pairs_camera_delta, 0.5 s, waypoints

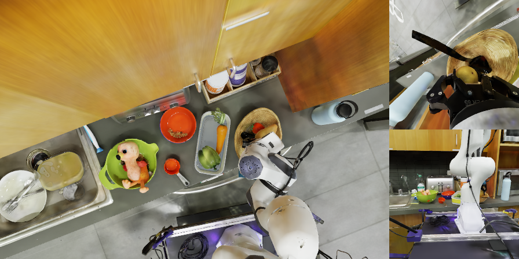R 265 44 1377, 30 -21 93, -95 -16 27, 60. Camera 1446, 0 -4 -100

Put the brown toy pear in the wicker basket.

position x=+3 y=-10 z=+8 rotation rx=+0.4 ry=-0.2 rz=+0.0 grip=+17
